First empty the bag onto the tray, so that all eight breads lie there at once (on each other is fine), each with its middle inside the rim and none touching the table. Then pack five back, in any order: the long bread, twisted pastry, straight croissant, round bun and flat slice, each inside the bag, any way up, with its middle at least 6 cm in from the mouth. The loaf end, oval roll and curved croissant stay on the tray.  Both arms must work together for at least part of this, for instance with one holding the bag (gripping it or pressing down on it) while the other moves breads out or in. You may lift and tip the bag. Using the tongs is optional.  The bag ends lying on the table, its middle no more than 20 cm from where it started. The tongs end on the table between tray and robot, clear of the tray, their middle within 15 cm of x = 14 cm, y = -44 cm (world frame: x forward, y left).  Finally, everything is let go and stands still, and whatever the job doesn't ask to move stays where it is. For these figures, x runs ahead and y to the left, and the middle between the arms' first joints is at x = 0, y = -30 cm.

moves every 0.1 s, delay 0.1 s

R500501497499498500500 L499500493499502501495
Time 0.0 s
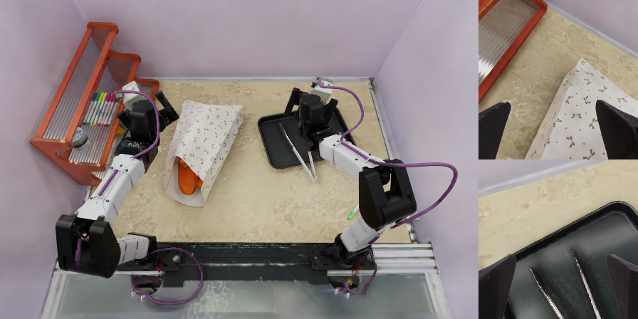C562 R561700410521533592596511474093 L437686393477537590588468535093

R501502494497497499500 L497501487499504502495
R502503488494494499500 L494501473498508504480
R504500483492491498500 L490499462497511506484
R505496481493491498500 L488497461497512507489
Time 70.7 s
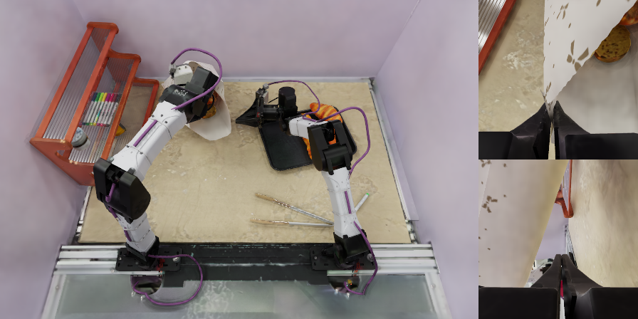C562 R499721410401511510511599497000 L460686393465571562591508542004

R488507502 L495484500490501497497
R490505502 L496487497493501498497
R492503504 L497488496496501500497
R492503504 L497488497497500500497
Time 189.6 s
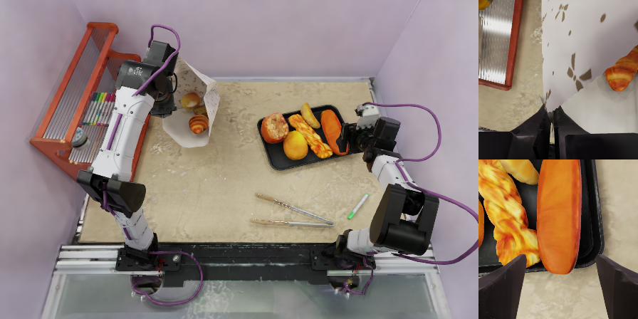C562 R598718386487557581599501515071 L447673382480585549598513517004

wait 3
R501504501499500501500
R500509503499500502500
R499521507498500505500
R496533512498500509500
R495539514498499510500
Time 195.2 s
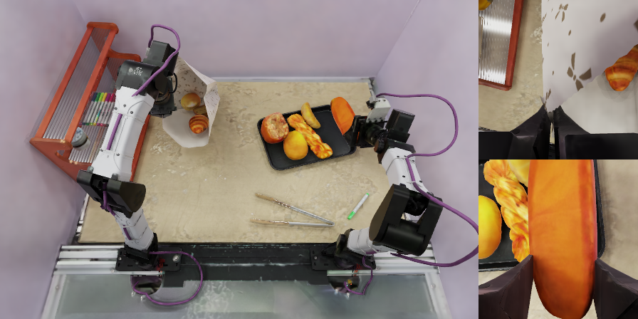C562 R599710386480559578598513515053 L447673382480585549598513517004

R462479476495498504490
R458475474495498504490
R469480479496500504490
R471482479495501504490
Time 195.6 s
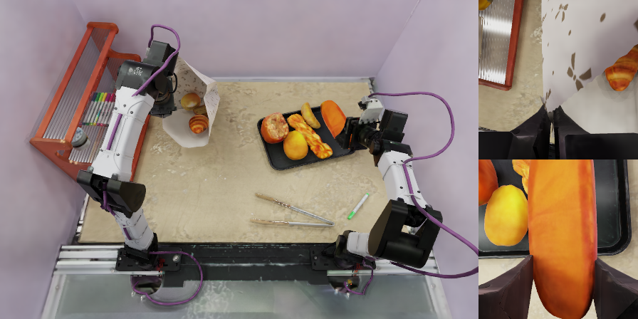C562 R587704380473560575596517520053 L447673382480585549598513517004

R471484478494501504490
R465481474493500504490
R471481479495500503490
R472481479495501503490
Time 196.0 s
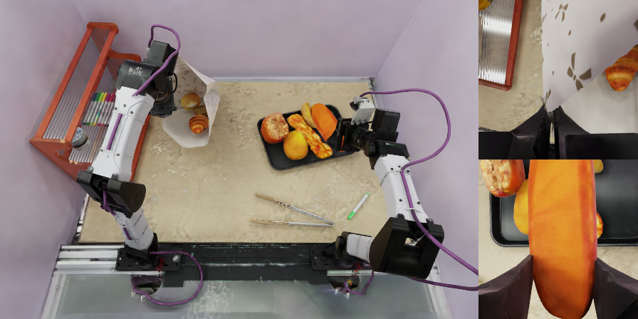C562 R577699374469562571595522522053 L447673382480585549598513517004

R472483478494502503490
R466482475493501504490
R473483479495502503490
R474482480495502503490
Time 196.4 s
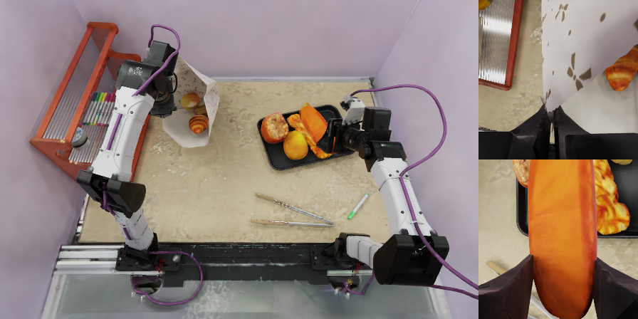C562 R567694369464565567593526524053 L447673382480585549598513517004

R473483479494503502490
R467481477493502503490
R474483481495502502490
R476482481496504502490
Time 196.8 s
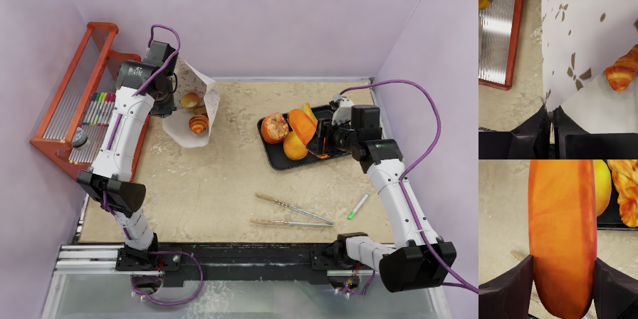C562 R557689364460567563592530526053 L447673382480585549598513517004

R475483480495504502490
R467481477495503502490
R475483482496503502490
R477484484496504502490
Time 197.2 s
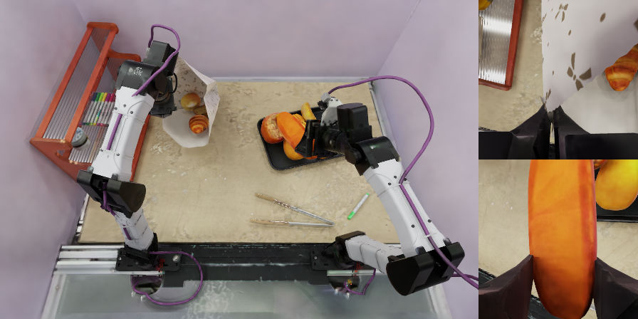C562 R547684358457568559590534528053 L447673382480585549598513517004

R477485484495505501490
R470483482494504501490
R474487485495503501490
R477489486494505501490
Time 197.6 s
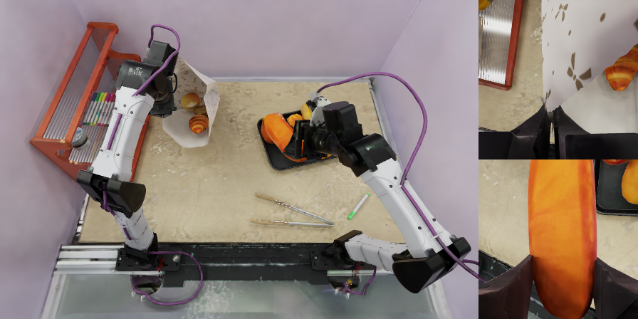C562 R537677353453569556588537529053 L447673382480585549598513517004

R477490486494506500490
R470485483494504500490
R475488486496503500490
R478488487495505500490
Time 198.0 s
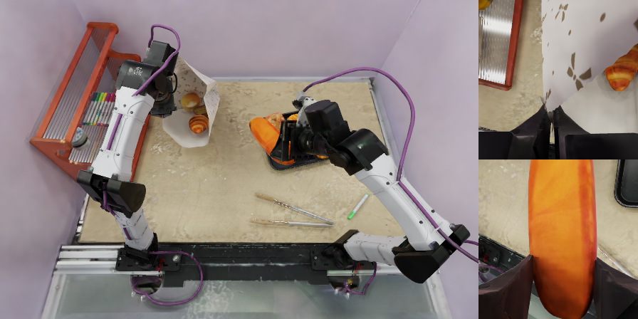C562 R527673348451571551587540528053 L447673382480585549598513517004

R478489487495505500490
R470485483495504500490
R476489486496503500490
R477489487496504500490
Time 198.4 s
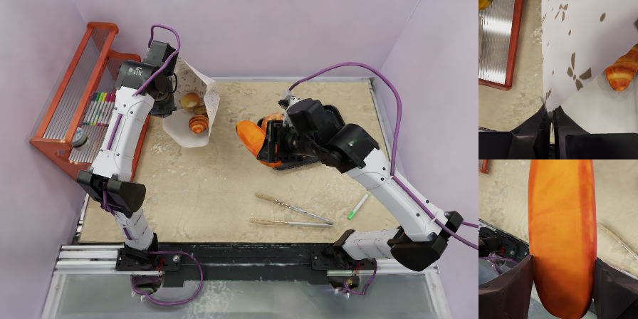C562 R517668343449572547586543528053 L447673382480585549598513517004

R477489487496505500490
R470485484496504500490
R475488486496503500490
R477490488496504500490
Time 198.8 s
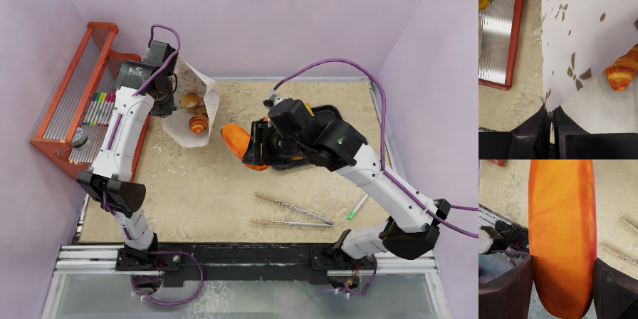C562 R507663338446572543584546528053 L447673382480585549598513517004

R477490489496505499490
R469487486496504499490
R475491488497503499490
R474497494497504498490
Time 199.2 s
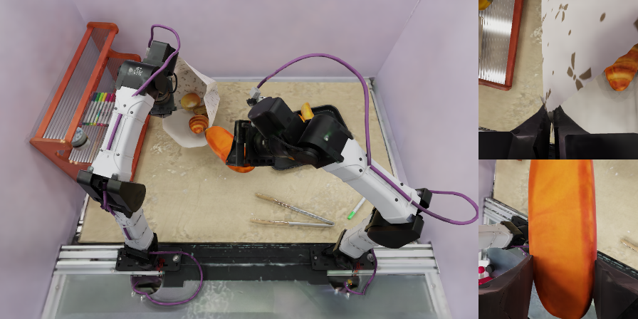C562 R497657334444573540583550527053 L447673382480585549598513517004

R474501499497504497490
R467498502498504497490
R469509511499503497490
R477521519499504496490
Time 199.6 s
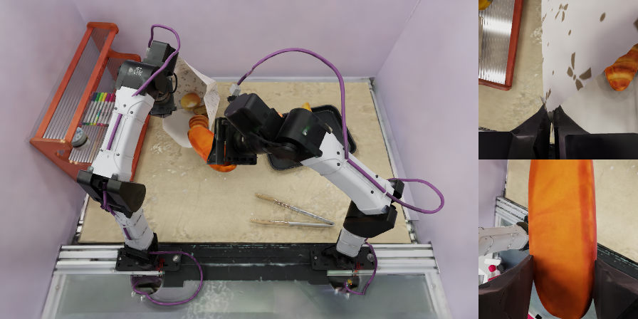C562 R486656335443573538582551525053 L447673382480585549598513517004

R488525522500504496490
R487525528501503498490
R484527534501503499490
R481528535
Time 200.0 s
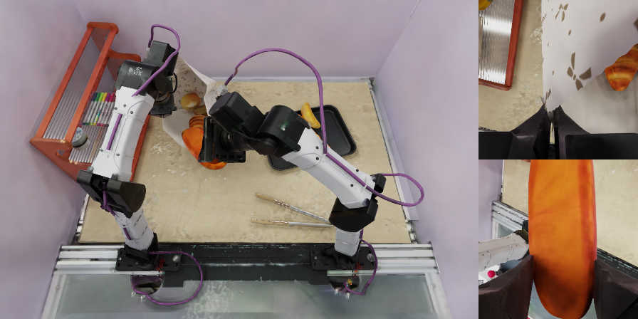C562 R482663340447576537584549522053 L447673382480585549598513517004

R479530534
R480528531
R483524528
R486519524503499500490
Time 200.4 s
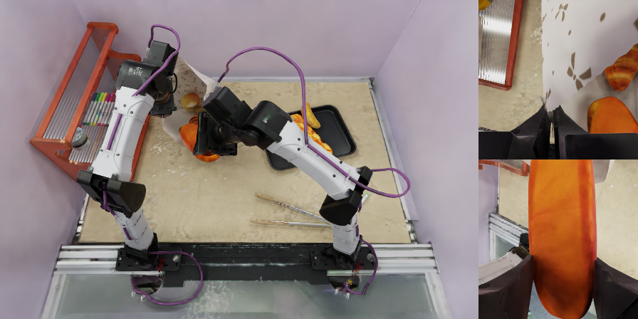C562 R477671349447577537585548520053 L447673382480585549598513517004

R489516520503499500490
R491514517
R492514515
R493514514
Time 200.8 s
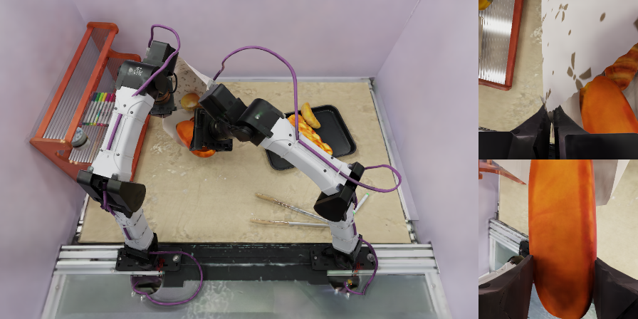C562 R475674354446576537584549522053 L447673382480585549598513517004

R494514513
R494513512
R495512512
R495511512
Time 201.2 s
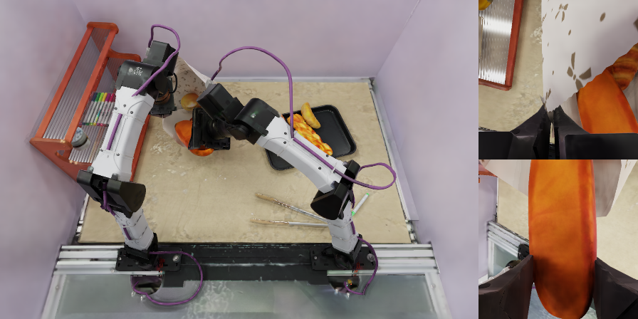C562 R473676356446576537584549522053 L447673382480585549598513517004

R496509511502501499515
R497508509502501499515
R498506507502501499514
R499504506
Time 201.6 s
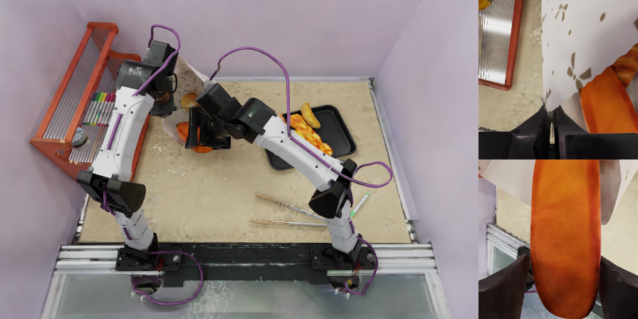C562 R472677357446576537584549522066 L447673382480585549598513517004

R499504505
R500504505
R500504505
R501505504
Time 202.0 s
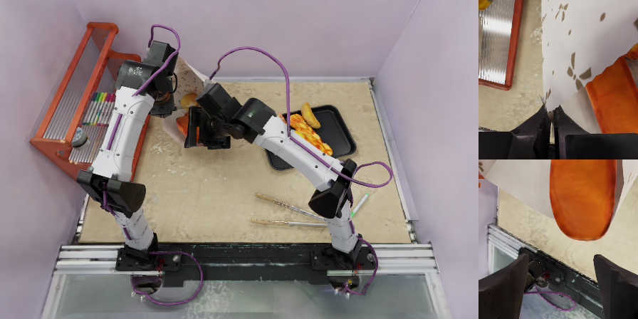C562 R472677357446575537584550522066 L447673382480585549598513517004

R501505504
R502504503
R502504502
R502503501
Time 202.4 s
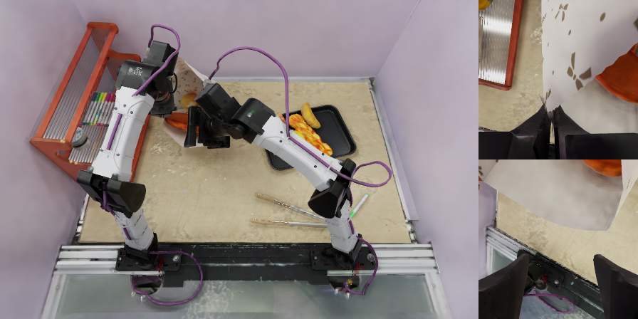C562 R472678358447575538584549522066 L447673382480585549598513517004

R501503500
R501502499
hold
hold
